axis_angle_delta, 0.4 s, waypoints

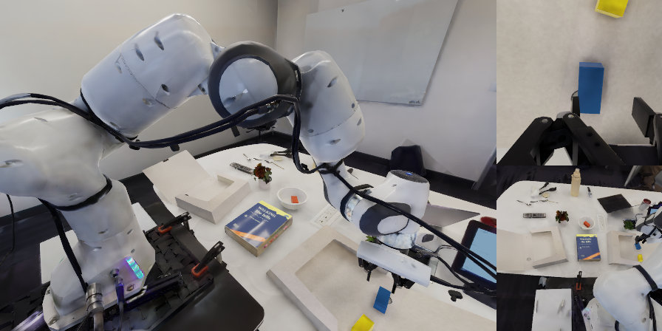R 504 -468 78, -3 -9 -100, -6 99 -9, 56. Camera -16 -464 644, 63 64 -44, 70 -71 -2

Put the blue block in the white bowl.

position: 0.1 -1.5 -5.2; rotation: 0.31 -0.38 -0.87 2.0; gripper: 5.6
